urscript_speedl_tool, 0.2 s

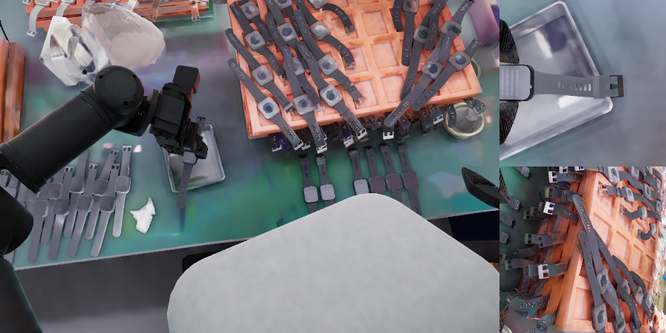R 453 641 188, -40 57 72, 87 0 49, 92. L -151 817 242, 0 100 -1, 98 0 -18, 38. Camera 886, 0 97 25, 100 0 0

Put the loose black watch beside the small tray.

speedl(in_tool([0.000, 0.000, 0.000, 0.00, 0.00, 0.00]), a=5) # right
rq_move(0) # right
speedl(in_tool([0.002, -0.003, -0.033, 0.00, 0.00, 0.00]), a=5) # left
rq_move(199) # left
